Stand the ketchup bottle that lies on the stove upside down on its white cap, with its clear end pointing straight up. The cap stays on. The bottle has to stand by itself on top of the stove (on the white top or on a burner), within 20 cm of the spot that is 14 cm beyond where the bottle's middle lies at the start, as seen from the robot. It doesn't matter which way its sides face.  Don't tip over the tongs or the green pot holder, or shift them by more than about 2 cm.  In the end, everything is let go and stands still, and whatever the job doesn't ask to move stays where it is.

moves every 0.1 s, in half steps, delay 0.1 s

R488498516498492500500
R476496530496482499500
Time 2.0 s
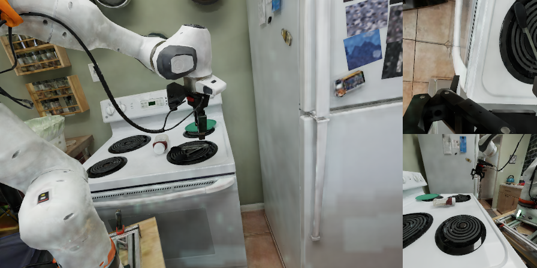C522 R487573428487597522489477597087e405478341

R453494560492464499500
R436490583490450498500
R421490605486436498500
R413492617482428499500
R410496625480424499500
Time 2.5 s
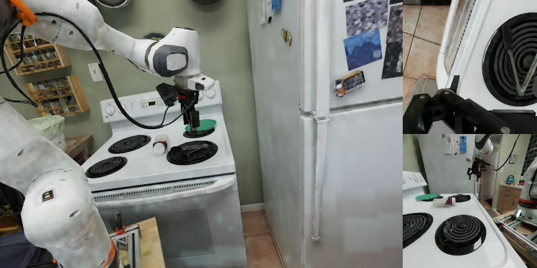C522 R475573440485598514465481592087e408478344

R413502629480422499500
R415508631480422501500
R417512632480422501500
R419516632480422501500
R420520636480422501500
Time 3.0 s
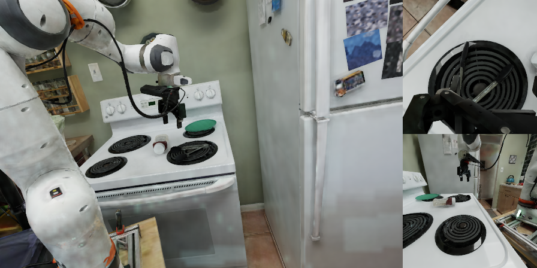C522 R456574462486599496426492567087e419479358

R420524636480422501500
R420528638478424501500
R421534640478424501500
R421538642480426501500
R429540632482434503500
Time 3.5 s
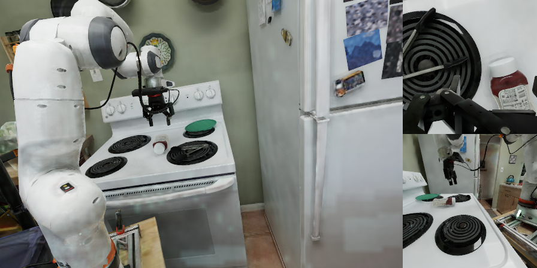C522 R439579482494598480404500528087e432488378

R438538621482442503500
R456528598486456502500
R472520577488466502500
R492508552492480503500
R505496532494488503500
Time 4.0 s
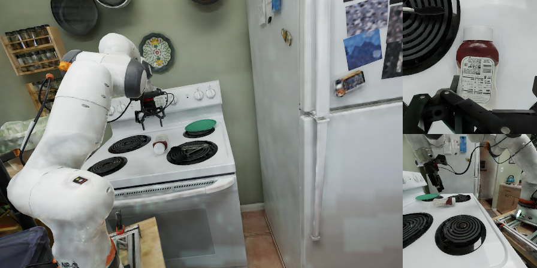C522 R425587502503596471400501492087e432508403

R513490518498494500500
R516486510
R511486506
R510488502
R507492503
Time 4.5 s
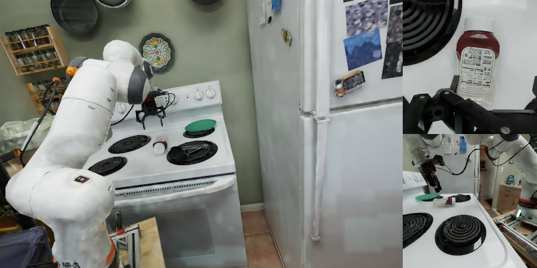C522 R425587504503595470401499489087e432513406

R505498503
hold
hold
hold
hold
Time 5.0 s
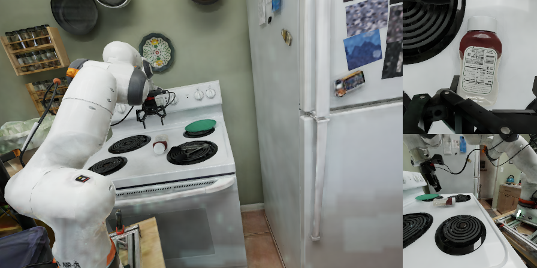C522 R426586505504595469401500488087e431514407

hold
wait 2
R510516500496502501500
R520534501492506499500
R522552499488508500500
R520566499486510500500
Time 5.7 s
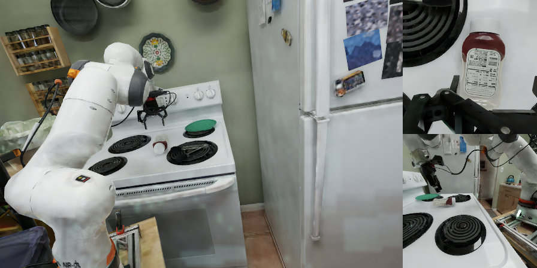C522 R428588504504594467401500489087e431515408

R511578492484508500500
R504584487482506499500
R500578484484506499500
R498570486486504498500
R496552490490504498500
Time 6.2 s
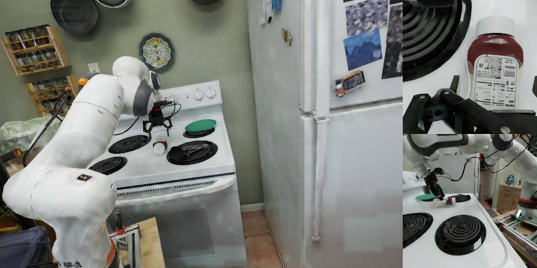C522 R431603501503590457400499491087e431524413

R499538492493504497500
R497520496
R498508500
hold
hold
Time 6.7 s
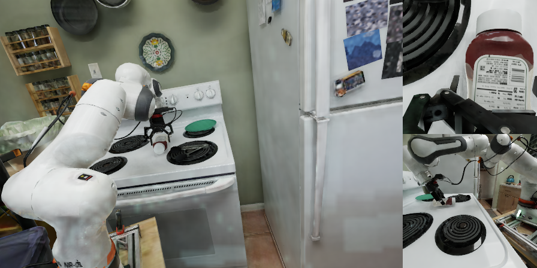C522 R430609499504588453400499491087e431528415

hold
hold
hold
hold
hold
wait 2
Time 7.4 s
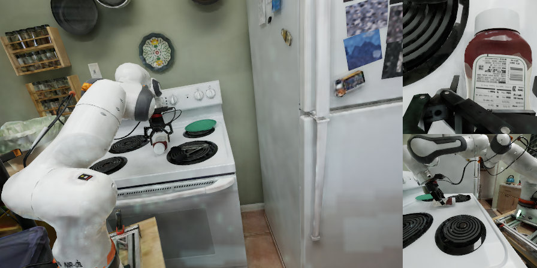C522 R430609500504588453400500493087e431528415

hold
R500500500500500502460
R500500500500500502460
R500500500500500502460
R500500500500500502460
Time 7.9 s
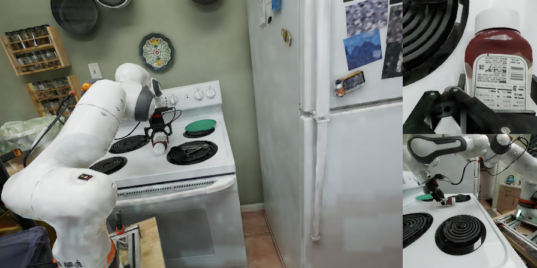C522 R430609500504588453400500493073e431528415

R500500498500500502460
R500500498500500502460
R500486500502500502460
R498472500505498503490
R493454509518492509490
R490436516533486517490
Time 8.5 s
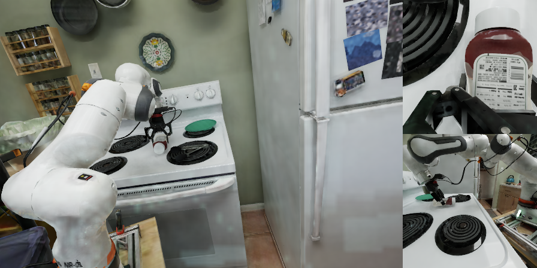C522 R430608500503589454400500493072e431527414

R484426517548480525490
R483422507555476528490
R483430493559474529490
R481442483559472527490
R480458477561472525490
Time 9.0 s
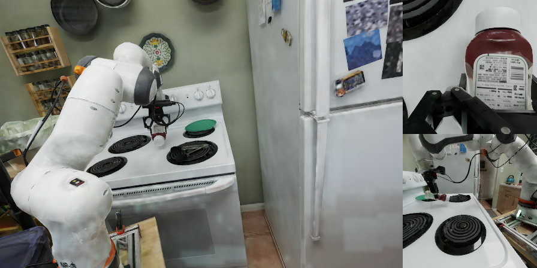C522 R428597511491598485403488480071e438512403

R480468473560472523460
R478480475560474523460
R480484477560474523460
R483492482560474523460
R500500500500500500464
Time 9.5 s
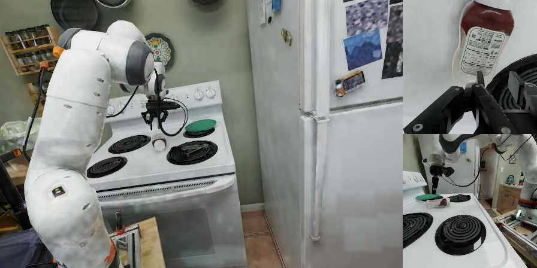C522 R423589515470593521411481458031e444497387

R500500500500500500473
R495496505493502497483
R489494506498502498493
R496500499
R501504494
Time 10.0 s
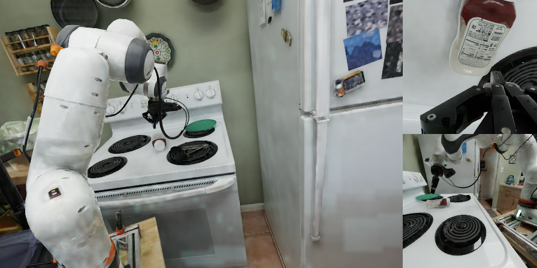C522 R423588516467591525413481455000e444496385

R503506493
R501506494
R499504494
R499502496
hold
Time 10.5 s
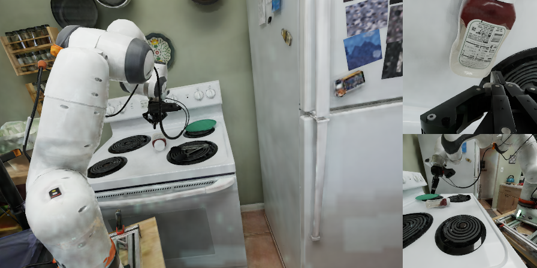C522 R423588516467591524413480456000e444496385

hold
hold
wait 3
R501500496495502493540
R503504493488504490540
R505506491479508483540
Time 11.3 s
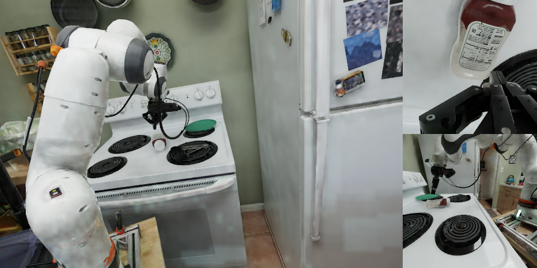C522 R423589516468592523412481456003e444496385

R505506491472510478540
R505508493470512474540
R504510497468512475540
R502516500468512477540
R501524506466512479539
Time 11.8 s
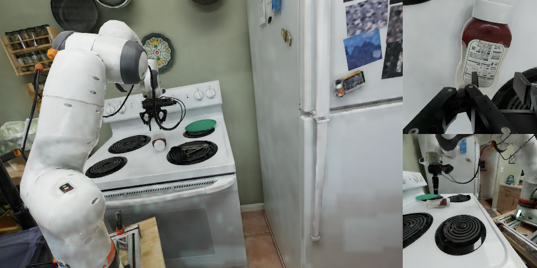C522 R425589512486599506407489465052e438498390

R499530508466514479530
R500536512467514481521
R496538515467512481512
R495538517467512483500
R494554515472508488500
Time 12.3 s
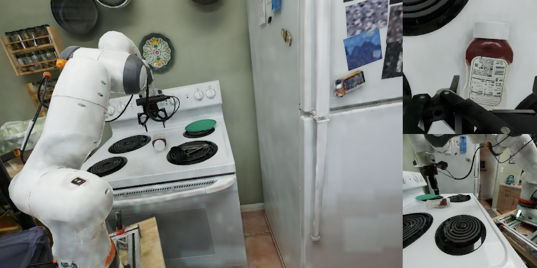C522 R426591509502599487403498474087e433505400

R494568515477506493500
R494562515484502500500
R496562511486502502500
R495556509488500504500
R495550507488500504500
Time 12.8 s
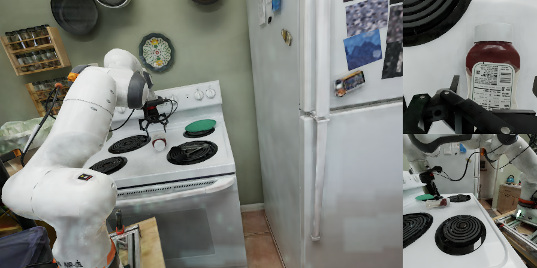C522 R427599509510595472402503478087e429517410

R493544507490498504500
R491542507491498505500
R491540507493498505500
R491538507493498505500
R493538507493496505500
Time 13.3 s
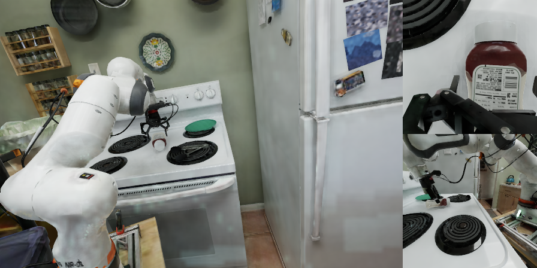C522 R427604508510593465402503479087e428524414

R493538507495496505500
R493534507495496505500
R493530507497496507500
R493524507497496507500
R493520507499496506500
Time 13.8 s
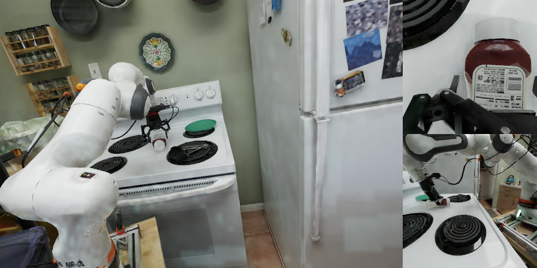C522 R427607507511592463402503480087e427527416

R493518507499496506500
R491518507499494506500
R493518507499494506500
R493514505499496504500
R496508503
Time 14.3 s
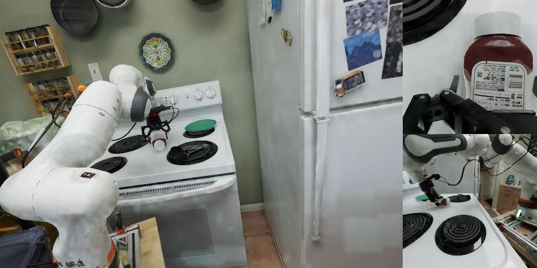C522 R427609508510592462402502478087e426529416

hold
R498496500
R500494498
R498496498
R498498498
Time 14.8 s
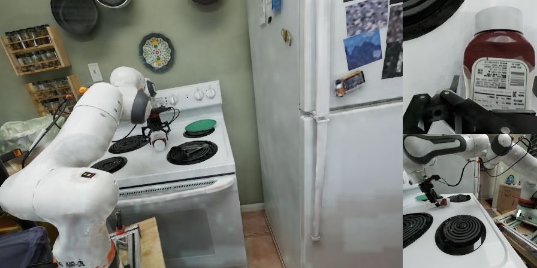C522 R426610509510592462403501478087e426531417

R497498496
hold
hold
hold
hold
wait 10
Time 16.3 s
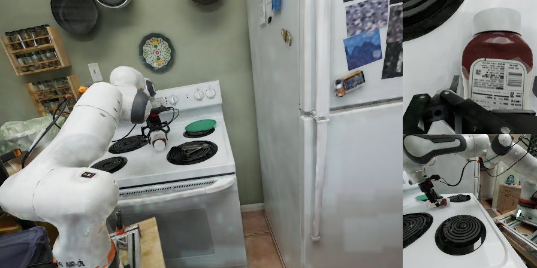C522 R426610508510592462403501477087e426530417

hold
hold
hold
hold
R499500504502500502460
R499500504502500502460
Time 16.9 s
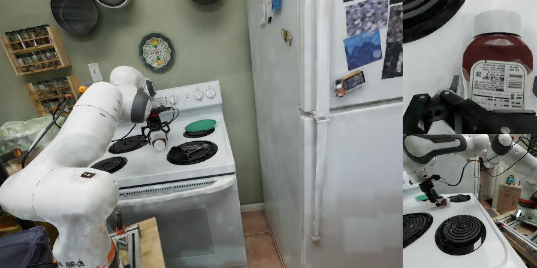C522 R426610508510592462403501478086e426530417

R501500504502500502460
R501502504502500502460
R499502504500500500460
R498502502500500500460
R498502502500500500460
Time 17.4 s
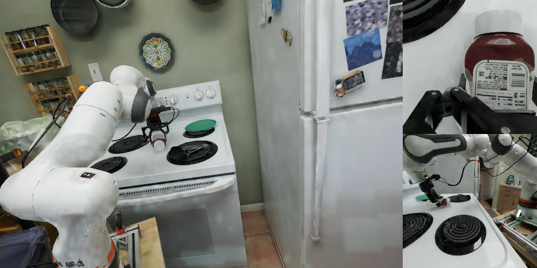C522 R426609508509592462403501478072e426530417

R498502502
R498502502
R498502502
R498502502
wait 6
R501492504
R501482504
R501462506507498503490
R501444508511498506490
R500432516524492514490
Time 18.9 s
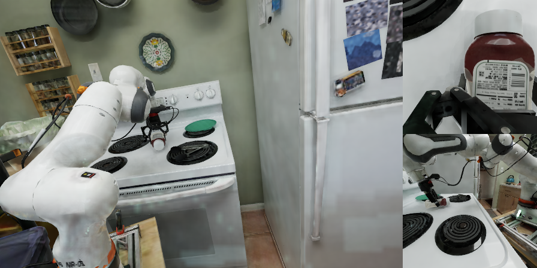C522 R425608509509593464402501478072e427528416

R502424516536486521490
R504426512544482524490
R506432499546480525490
R504442489546480523490
R499454482546478521490
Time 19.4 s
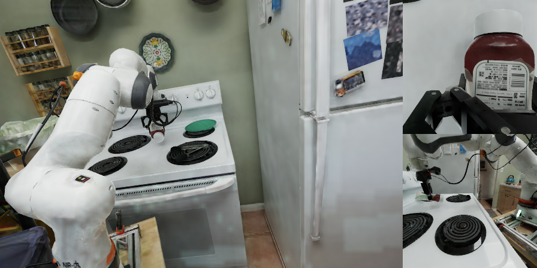C522 R424597520495599490404492472072e433516408

R497462480546478521490
R493466483547478519490
R492470485547478519490
R492472487549478519490
R490476489549478519490
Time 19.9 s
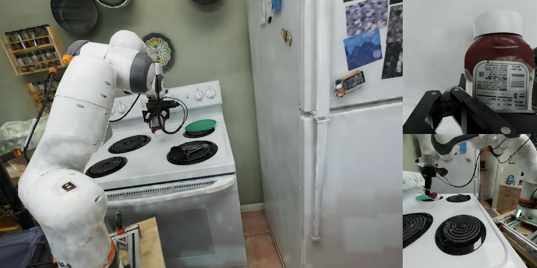C522 R424591525477595521409487460072e442503394

R489478494551478518490
R487484496551478518490
R484486500551478518490
R481492507552476520490
R478496516554476522490
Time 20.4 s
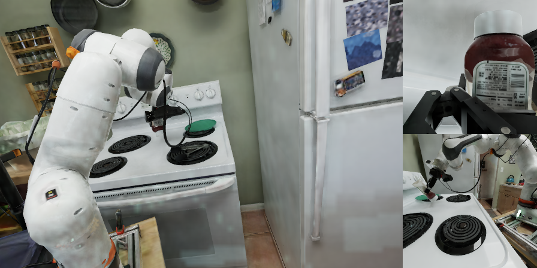C522 R424588528461580546415488448072e452502386

R477500522557478526490
R476500528559478527490
R476496528557480526490
R478492530555482526490
R482482527545484519490
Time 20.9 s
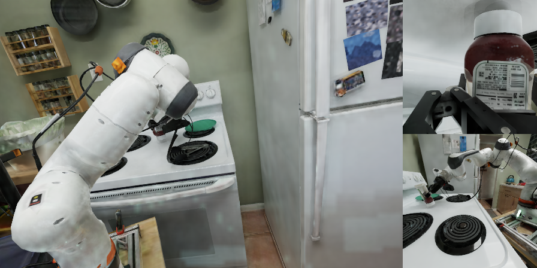C522 R423594531445558561422493437072e471518385

R483474523541488514490
R486472516529490506490
R488472512520492501490
R489472508516494498490
R491472505511494494490
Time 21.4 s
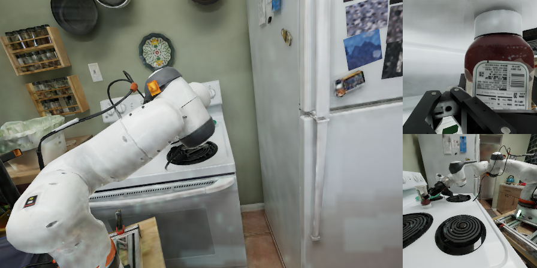C522 R422595534438542566425494434072e481535384

R492474503511494492490
R492474501511494492490
R492474501509496495490
R494476501508496497490
R500482500
